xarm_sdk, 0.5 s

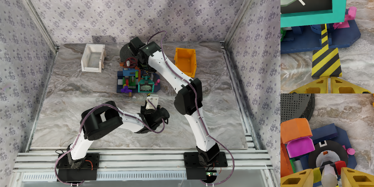R 442 -48 163, 44 -15 -89, -30 -95 1, 27. L 301 -50 42, 92 -3 -40, -6 -100 -7, 0. Camera -161 -6 947, 49 1 -87, -1 -100 -1
right.set_servo_cartesian([441.9, -47.8, 163.0, 179.4, -27.3, -17.1])
right.set_gripper_position(243)
left.set_servo_cartesian([301.0, -49.9, 41.8, -170.1, -65.9, -12.5])
left.set_gripper_position(0)

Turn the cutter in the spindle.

right.set_servo_cartesian([441.9, -47.8, 162.7, 179.3, -27.2, -17.1])
right.set_gripper_position(245)
left.set_servo_cartesian([300.4, -51.2, 67.7, -178.9, -69.8, -1.6])
